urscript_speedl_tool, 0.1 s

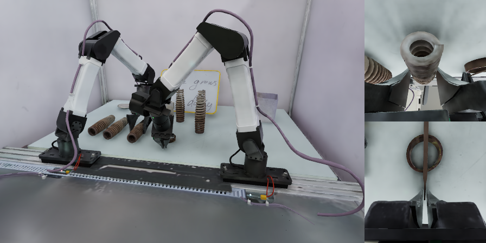R -67 385 771, 7 76 65, 100 -1 -10, 5. L -188 379 884, -6 96 -26, 98 1 -19, 48. Camera 403, 0 36 93, 100 0 0

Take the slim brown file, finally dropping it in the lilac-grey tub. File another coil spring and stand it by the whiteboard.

speedl(in_tool([0.050, -0.006, -0.054, 0.02, 0.01, 0.02]), a=5) # right
rq_move(255) # right
speedl(in_tool([-0.021, 0.000, -0.073, 0.00, 0.00, 0.00]), a=5) # left
rq_move(245) # left
